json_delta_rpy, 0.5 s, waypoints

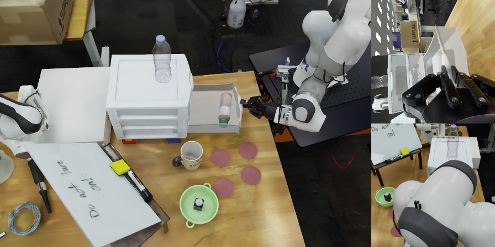R 389 65 122, 63 -73 -27, -19 19 -96, 14. Camera 888 728 1255, -16 -49 -86, -95 32 0

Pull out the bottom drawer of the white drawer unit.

{"arm": {"position": {"x": -9.0, "y": 2.7, "z": 4.2}, "rotation": {"roll": 1.2, "pitch": 0.0, "yaw": -0.2}, "grip": 0.00}}
